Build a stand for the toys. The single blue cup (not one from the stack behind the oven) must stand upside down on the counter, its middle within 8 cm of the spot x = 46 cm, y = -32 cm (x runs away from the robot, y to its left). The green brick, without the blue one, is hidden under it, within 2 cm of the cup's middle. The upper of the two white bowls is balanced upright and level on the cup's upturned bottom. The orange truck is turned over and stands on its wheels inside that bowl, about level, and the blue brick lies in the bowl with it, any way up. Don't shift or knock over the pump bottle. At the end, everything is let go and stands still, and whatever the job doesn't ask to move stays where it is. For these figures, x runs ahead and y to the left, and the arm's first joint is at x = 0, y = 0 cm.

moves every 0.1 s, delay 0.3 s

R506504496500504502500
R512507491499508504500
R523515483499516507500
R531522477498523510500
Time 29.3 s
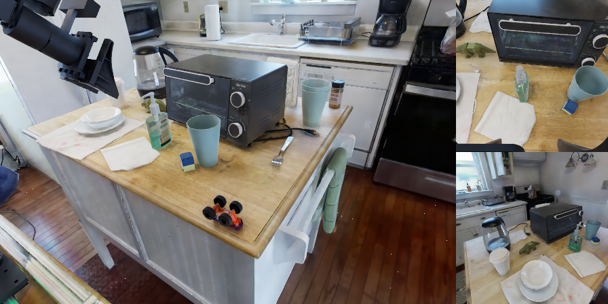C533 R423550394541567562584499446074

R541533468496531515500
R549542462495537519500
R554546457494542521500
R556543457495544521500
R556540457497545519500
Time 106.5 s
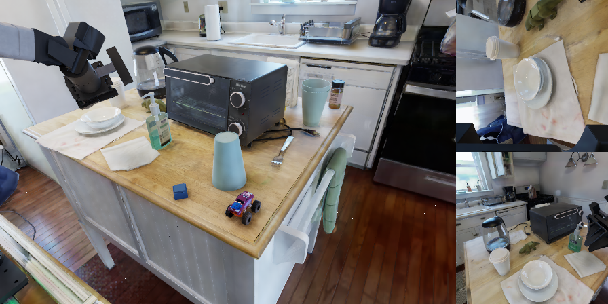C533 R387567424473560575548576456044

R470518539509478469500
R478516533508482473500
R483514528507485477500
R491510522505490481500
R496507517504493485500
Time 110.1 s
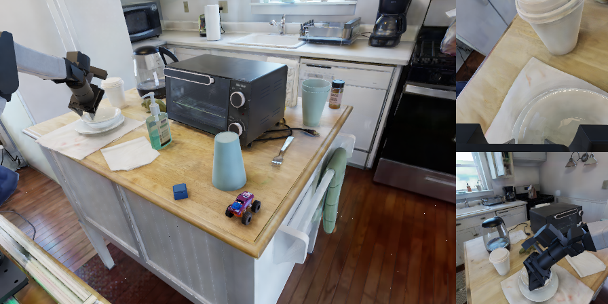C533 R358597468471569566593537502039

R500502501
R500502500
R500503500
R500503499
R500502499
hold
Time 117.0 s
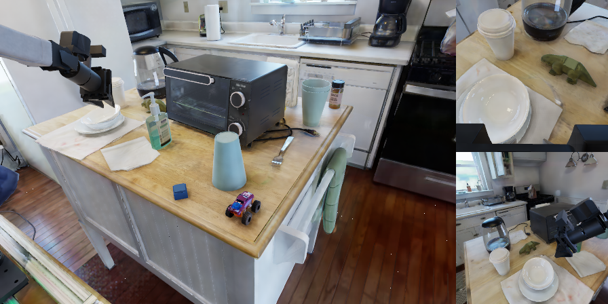C533 R391580450499563578600501501035

R497494493502499503500
R498494493
R499494493
R500494495
R501497497
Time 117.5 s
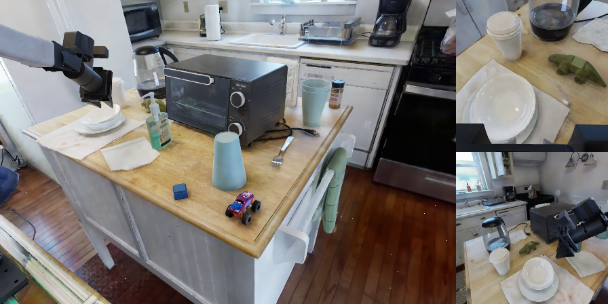C533 R389580449492562578600507504035

hold
R500502499
hold
hold
hold
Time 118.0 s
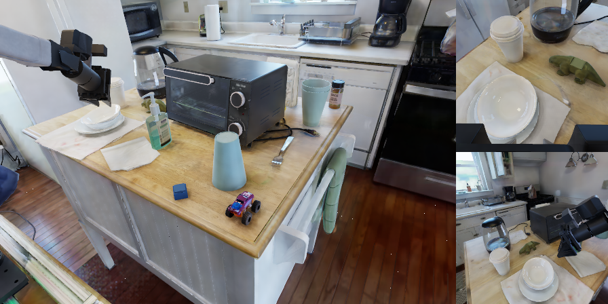C533 R389578447491560580600509504035

R500502508
R500504517498500500500
R501508531
R501511544497500501500
R500520544496501501500
R500525540496501501500
R498527530
R497529523
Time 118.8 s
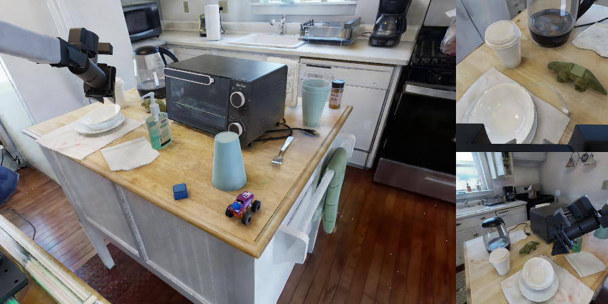C533 R391579455491561579599510504035

R496529518
R497528518
R497526516
R497524514
R497517512
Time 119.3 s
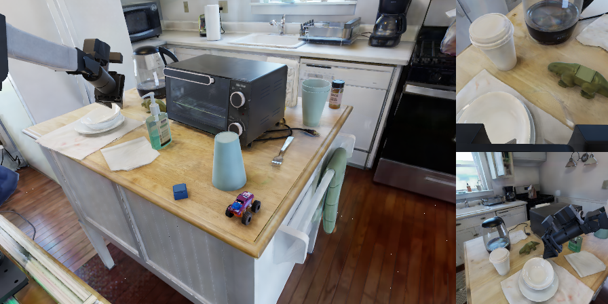C533 R391588464490563577599512503035

R497512510
R497509509
R497509509
R497509509
R498508506
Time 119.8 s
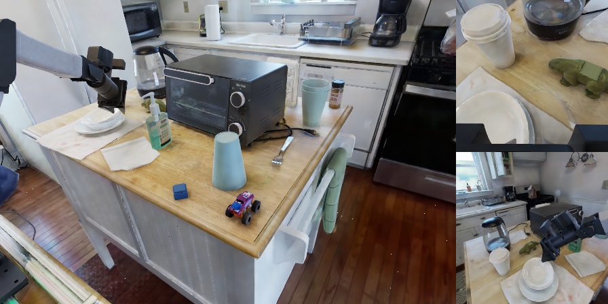C533 R391593465490563577599512503035

R500505504
R501501502
R502499501
hold
hold
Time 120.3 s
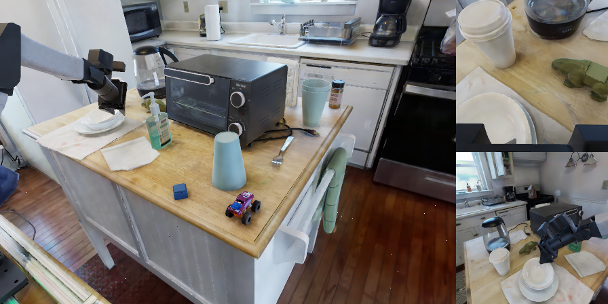C533 R390595467490564577599511503035

hold
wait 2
R500500500500500500473
R500500500500500500473
R500500500500500500485
R501501499
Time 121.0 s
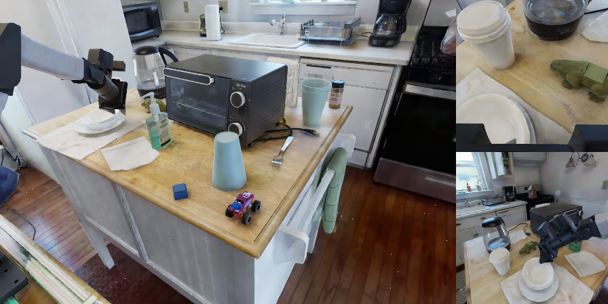C533 R390595468491563577599511503029

R501502499
R501502499
R500500499499499502500
R500497499499499504500
R498495499499498507493
R496494500499498509493
R496494500500497512494
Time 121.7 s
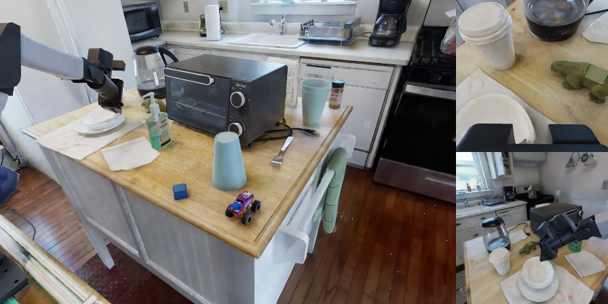C533 R390594468491563577599511503007

R496493500500496515494
R495493499499496517495
R494491499499496519495
R493488499499496520496
R492486499498495522497
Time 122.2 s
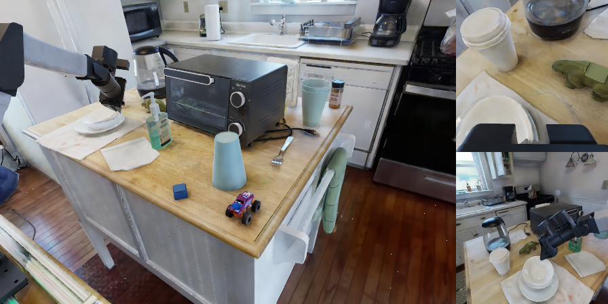C533 R390593468484563576598521503004

R491482498498495523497
R490479497498495523498
R487474494497496524498
R485467492497496524498
R482464488498497521498
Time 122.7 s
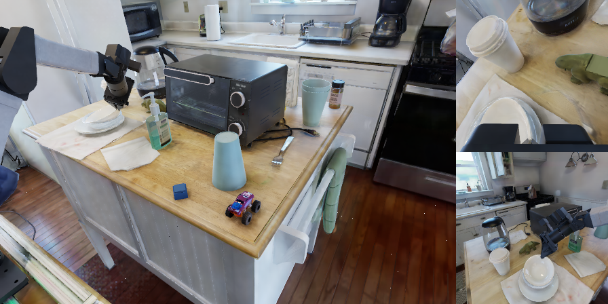C533 R390590467469562572591542503002

R481464484499497517498
R482468483499497513498
R484467483501498510498
R488468486502498507498
R491469489503498505498
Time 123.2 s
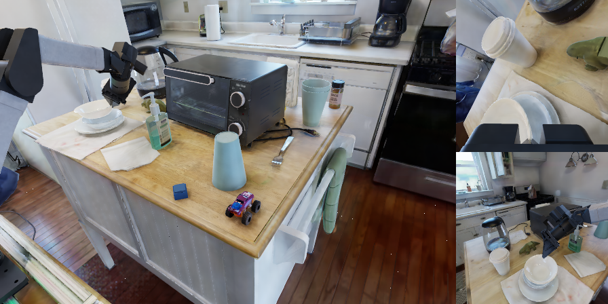C533 R387586464455560567579561499002

R493471492504498504498
R493473493504498504498
R493473493504498504498
R493473492504498504498
R495475494504498503498
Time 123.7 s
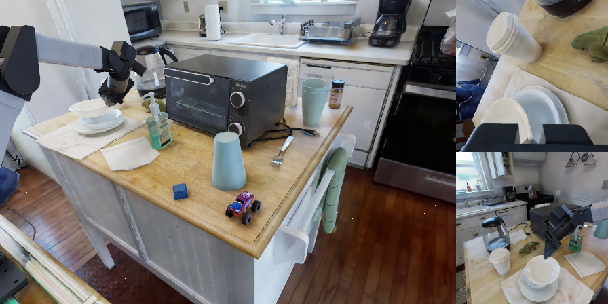C533 R385585462453559565577564498002

R497482497503499502498
R500493498
R501502499
R502506500
R502504500
